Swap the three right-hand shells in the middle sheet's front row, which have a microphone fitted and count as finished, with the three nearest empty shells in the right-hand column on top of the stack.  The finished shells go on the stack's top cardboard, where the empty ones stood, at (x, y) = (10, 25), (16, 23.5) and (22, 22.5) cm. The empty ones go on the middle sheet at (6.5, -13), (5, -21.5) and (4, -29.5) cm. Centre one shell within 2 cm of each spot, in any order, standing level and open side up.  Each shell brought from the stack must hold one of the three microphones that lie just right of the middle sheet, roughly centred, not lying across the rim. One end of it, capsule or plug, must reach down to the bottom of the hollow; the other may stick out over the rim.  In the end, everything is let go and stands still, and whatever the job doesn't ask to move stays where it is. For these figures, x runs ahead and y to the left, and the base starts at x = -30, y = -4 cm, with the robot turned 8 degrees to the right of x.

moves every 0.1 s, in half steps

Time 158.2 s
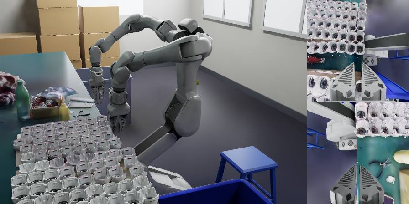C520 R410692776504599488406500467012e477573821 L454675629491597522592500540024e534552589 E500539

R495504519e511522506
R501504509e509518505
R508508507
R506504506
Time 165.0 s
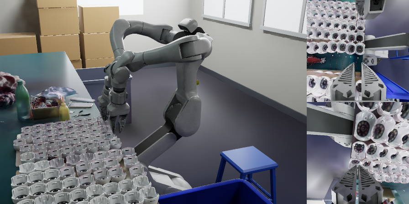C520 R429690703478590537414500449003e450571735 L454675629491597522592500540024e534552589 E500539

R507540498
R504530499e505500487
R501518496e505490487
R500502489
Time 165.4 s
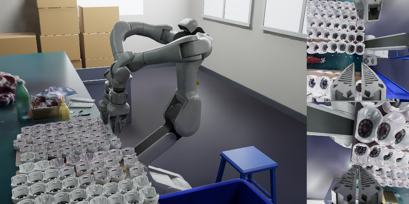C520 R430695703479590537414500449003e451573733 L454675629491597522592500540024e534552589 E500539

R500500494
R501500496
R503500497
R503502497
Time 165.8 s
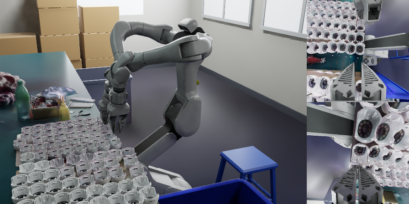C520 R430695703478590537414500449003e451573733 L454675629491597522592500540024e534552589 E500539

hold
hold
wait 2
R500500500501500498514
R500500500500500500512
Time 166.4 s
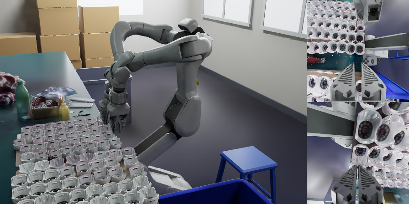C520 R430696703479591537414501449008e451573733 L454675629491597522592500540024e534552589 E500539

R498498499500500500509
hold
hold
hold
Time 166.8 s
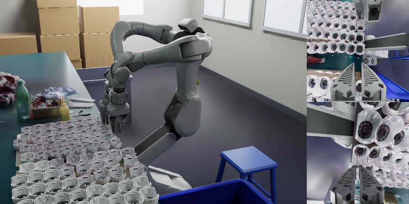C520 R430695703479591537414501449013e451572733 L454675629491597522592500540024e534552589 E500539

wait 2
R497486501
R497470501
R496442511496502499500
R493424519492504497500e498410542
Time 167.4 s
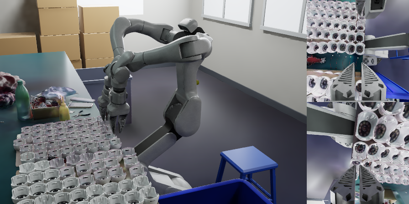C520 R430688704480591536413501450013e450566738 L454675629491597522592500540024e534552589 E500539

R479440552482508491500e485408605
R460460575471510487500
R463476597466516483500
R459478596461516484500
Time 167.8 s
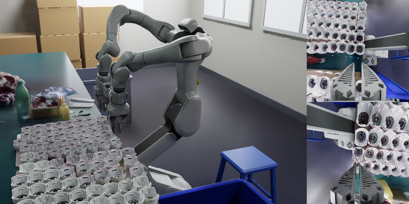C520 R424681721492598520410501456013e449553766 L454675629491597522592500540024e534552589 E500539

R467482580467514486500
R473482563470512489500
R481486542479508493500
R487490525485506495500
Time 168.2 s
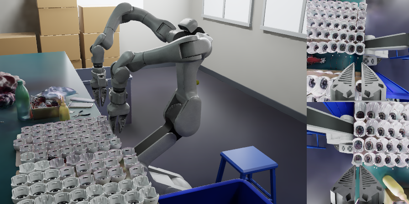C520 R420679733500600504407501462013e456553792 L454675629491597522592500540024e534552589 E500539

R490494509492502499500e514514533
R495496502
hold
hold
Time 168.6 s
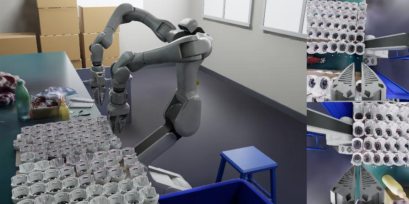C520 R418678734500600500407500463013e457554796 L454675629491597522592500540024e534552589 E500539

hold
hold
hold
hold
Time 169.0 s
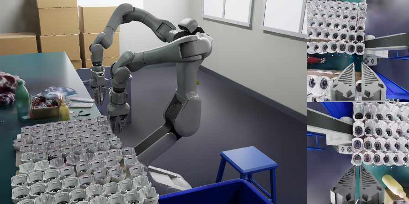C520 R418678734500600501407500463013e457554796 L454675629491597522592500540024e534552589 E500539

hold
hold
hold
hold
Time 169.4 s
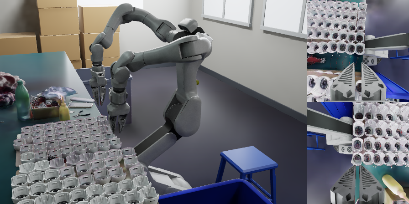C520 R418679734500600501407500463013e457554796 L454675629491597522592500540024e534552589 E500539

hold
hold
hold
hold
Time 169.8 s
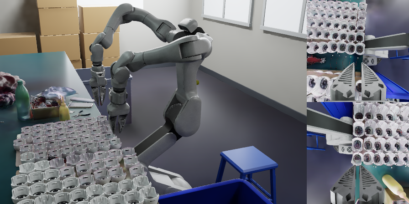C520 R418679734500600501407500463013e457554796 L454675629491597522592500540024e534552589 E500539

done
